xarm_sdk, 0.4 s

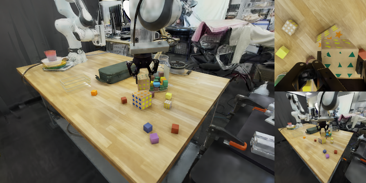R 523 138 135, -2 0 -100, 55 84 -2, 54. Camera 114 524 394, 66 -57 -49, -66 -75 -3
arm.set_servo_cartesian([522.8, 138.3, 135.5, -179.1, -1.0, 146.9])
arm.set_gripper_position(526)

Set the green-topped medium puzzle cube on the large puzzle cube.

arm.set_servo_cartesian([528.4, 140.1, 111.9, -179.9, 0.0, 146.8])
arm.set_gripper_position(144)
